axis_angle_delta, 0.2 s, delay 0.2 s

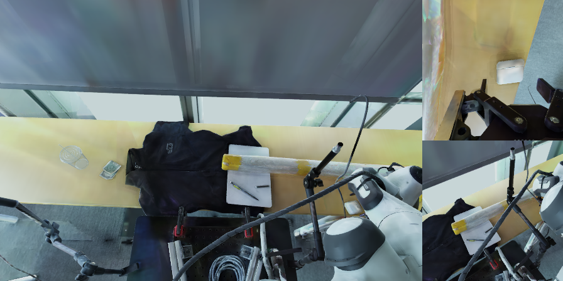R 427 -589 49, 0 1 -100, -98 -21 0, 85. Camera 145 13 1029, 50 3 -87, 6 -100 0

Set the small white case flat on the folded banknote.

position: 0.0 -0.3 -3.1; rotation: -0.81 0.59 -0.01 0.7; gripper: 8.6
